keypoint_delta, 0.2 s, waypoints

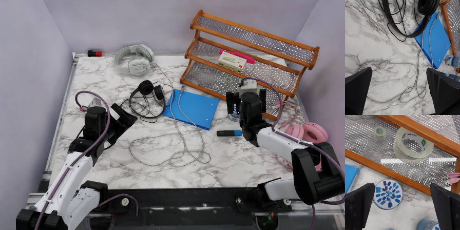R 301 827 545, 17 35 92, 96 -26 -8, 88. L -180 822 429, 23 60 77, 68 -66 31, 89. Camera 961, 0 87 50, 100 0 0

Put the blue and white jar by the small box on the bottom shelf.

R479513498532453525538494472 L500500500500500500500500500
